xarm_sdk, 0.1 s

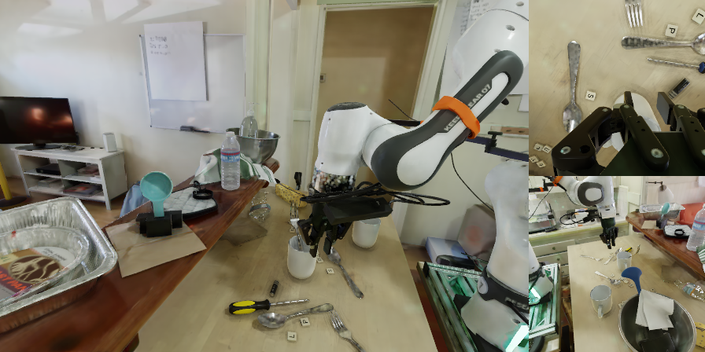R 421 49 137, 4 -5 -100, 81 59 1, 35. Camera 411 593 516, 27 -90 -34, -96 -29 3
arm.set_servo_cartesian([421.4, 49.4, 137.1, 179.5, 3.7, 126.0])
arm.set_gripper_position(340)

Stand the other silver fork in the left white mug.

arm.set_servo_cartesian([400.4, 76.4, 123.8, 180.3, -6.2, 128.7])
arm.set_gripper_position(344)
